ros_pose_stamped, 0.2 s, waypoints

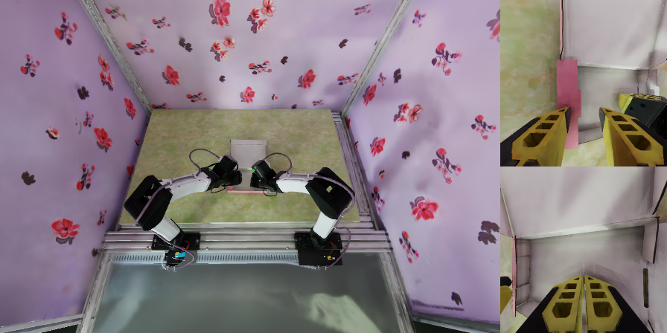R 288 -37 15, 44 35 -83, 0 -92 -39, 0. L 283 63 53, 44 -31 -85, -5 -95 32, 39. Camera -165 -5 951, 50 -1 -87, 0 -100 1
right_pose: {position: {x: 0.2883, y: -0.0375, z: 0.0154}, orientation: {x: -0.955, y: 0.047, z: -0.221, w: 0.194}}
right_gripper: {position: 0.0000}
left_pose: {position: {x: 0.2832, y: 0.0630, z: 0.0533}, orientation: {x: 0.961, y: 0.013, z: 0.225, w: 0.162}}
left_gripper: {position: 0.0388}

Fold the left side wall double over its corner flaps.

right_pose: {position: {x: 0.2824, y: -0.0415, z: 0.0078}, orientation: {x: -0.960, y: 0.043, z: -0.207, w: 0.185}}
left_pose: {position: {x: 0.2862, y: 0.0588, z: 0.0476}, orientation: {x: 0.959, y: 0.027, z: 0.228, w: 0.166}}
left_gripper: {position: 0.0398}
